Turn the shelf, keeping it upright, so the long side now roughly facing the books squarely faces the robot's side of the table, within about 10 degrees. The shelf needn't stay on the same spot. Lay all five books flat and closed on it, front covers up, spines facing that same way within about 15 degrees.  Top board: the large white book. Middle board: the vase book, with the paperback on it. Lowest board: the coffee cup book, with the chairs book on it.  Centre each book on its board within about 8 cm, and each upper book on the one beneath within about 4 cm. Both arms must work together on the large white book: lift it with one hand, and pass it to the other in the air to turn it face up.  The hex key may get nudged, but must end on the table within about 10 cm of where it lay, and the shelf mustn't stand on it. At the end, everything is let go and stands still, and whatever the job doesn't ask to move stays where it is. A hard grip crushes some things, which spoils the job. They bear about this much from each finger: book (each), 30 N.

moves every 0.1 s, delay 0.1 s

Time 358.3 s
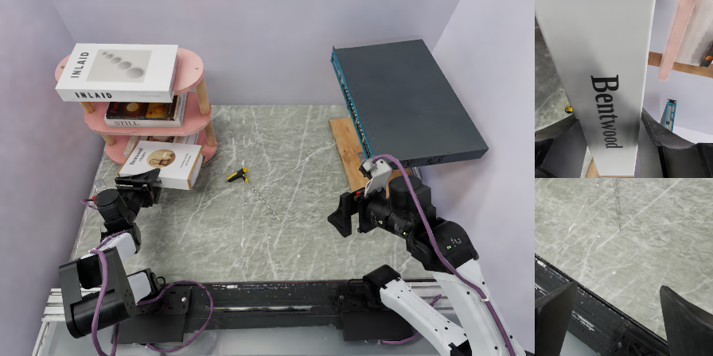C558 R549675336447557563584522550078 L423705377507525596500403525042

L495490506505498502490
L496491505504499501490
L497494503503499501490
L499497501
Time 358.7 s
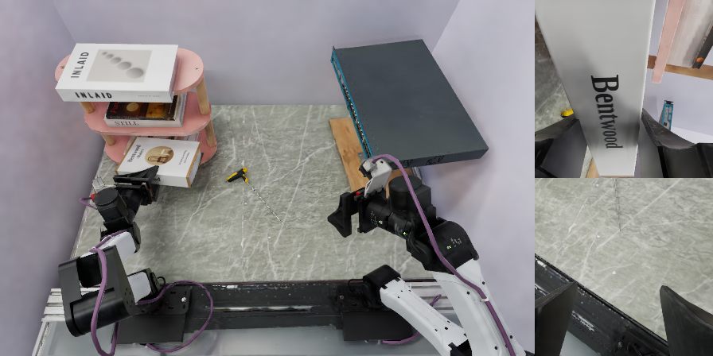C558 R549675336447557563584522550078 L422703378506522597500403522042

hold
hold
L500502499
L501503499
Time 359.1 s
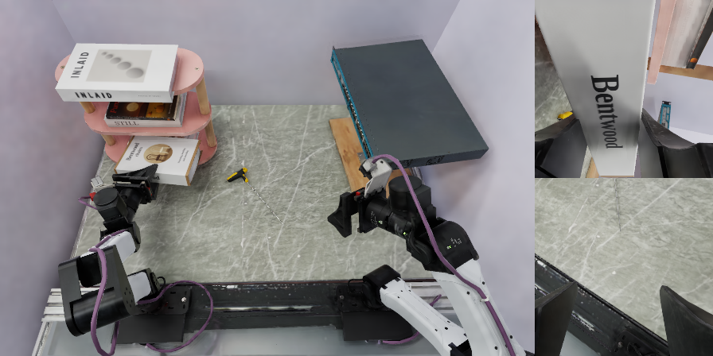C558 R549675336447557563584522550078 L422702379505521598501402520042

L501502499
L501502499
L501502499
L501502499
L500502499
L500502499
L499500484497498499490
L498498470495496498490
L497496456494493498490
L497503464493495497490
L495520489489494495490
